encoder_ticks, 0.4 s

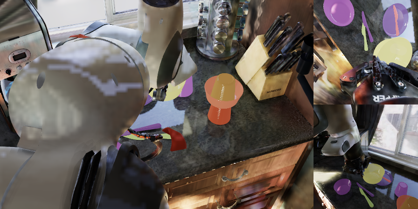R joints -33 -28 5 -148 7 136 82, 413 -207 235, 26 -9 -96, 87 -41 27, 2. Camera -201 -12 860, 67 -20 -72, -29 -96 0
1677,1726,2104,367,2127,3599,2983,2

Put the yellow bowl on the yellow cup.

1596,1842,2110,495,2063,3580,3105,0
